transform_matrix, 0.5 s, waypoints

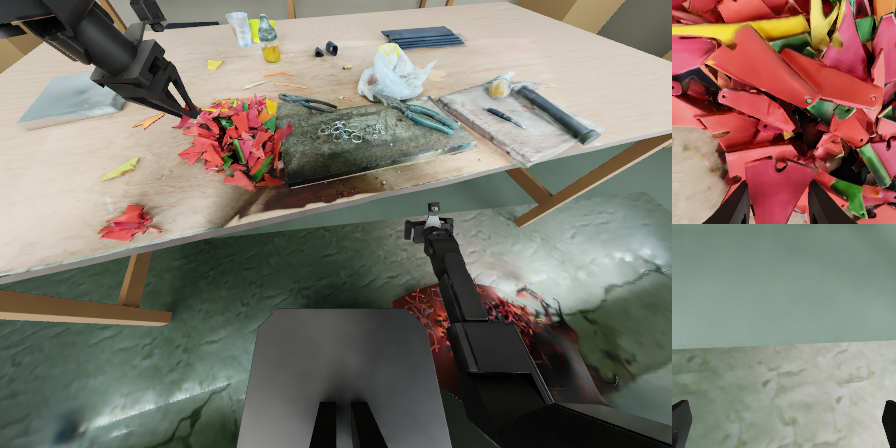R 562 -283 -289, 83 -10 -54, -1 -99 17, 99. L 574 302 86, 28 -22 -93, -28 -95 14, 29. Base. Camera 219 23 280, 50 0 -86, 0 -100 0
right matrix: 0.552 -0.011 0.834 0.562 0.133 -0.986 -0.101 -0.283 0.823 0.167 -0.543 -0.289; gripper: 0.099
left matrix: 0.917 -0.284 0.281 0.574 -0.227 -0.949 -0.218 0.302 0.329 0.136 -0.934 0.086; gripper: 0.029
base: 0.000 0.000 0.000

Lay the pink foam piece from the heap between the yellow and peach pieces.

right matrix: 0.551 -0.011 0.835 0.562 0.134 -0.986 -0.101 -0.283 0.824 0.167 -0.541 -0.289
left matrix: 0.835 -0.542 0.097 0.591 -0.535 -0.840 -0.084 0.437 0.127 0.019 -0.992 0.078; gripper: 0.024
